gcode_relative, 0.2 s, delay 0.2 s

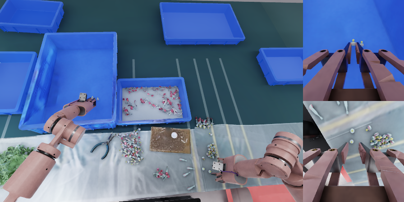R 390 -212 47, 1 -1 -100, 94 -34 1, 26. L 751 338 26, 62 -8 -78, -13 -99 -1, 10. Camera 388 105 755, 43 -8 -90, -6 -100 6

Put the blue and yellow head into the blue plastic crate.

T1 G91 G1 X-0.6 Y2.8 Z-7.5 A0.0 B0.0 C0.0 S26.3
T2 G91 G1 X0.0 Y-0.9 Z0.3 A0.0 B0.0 C0.0 S26.2
